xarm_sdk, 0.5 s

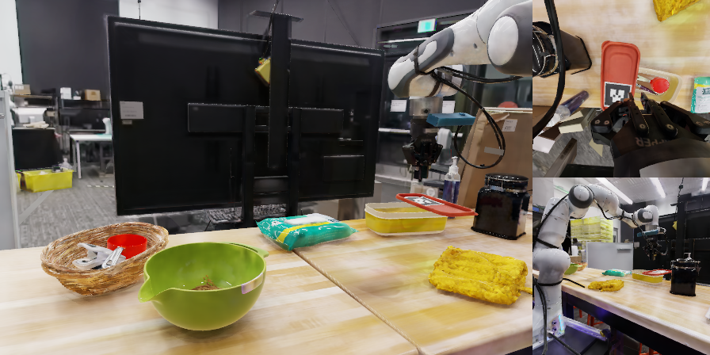R 524 -358 163, -3 -5 -100, 24 97 -5, 23. Camera -31 618 318, 79 -58 -17, -59 -81 3
arm.set_servo_cartesian([524.0, -358.1, 163.4, -177.0, -0.9, 166.0])
arm.set_gripper_position(221)

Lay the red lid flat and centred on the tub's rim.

arm.set_servo_cartesian([523.0, -352.6, 166.8, -179.8, -0.5, 160.0])
arm.set_gripper_position(224)
